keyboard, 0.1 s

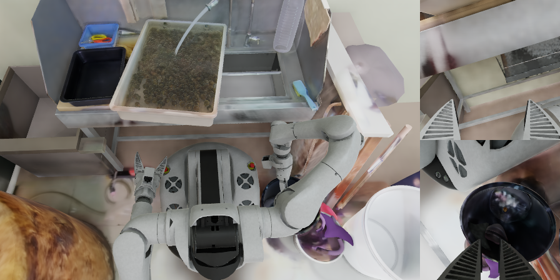R 374 1252 391, 23 90 -38, 40 27 88, 30. L -267 1063 480, -5 36 93, 96 28 -6, 119. Camera 1710, 0 88 47, 100 0 0

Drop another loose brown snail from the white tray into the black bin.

R> a12 r23 w10 i1 j1 z4
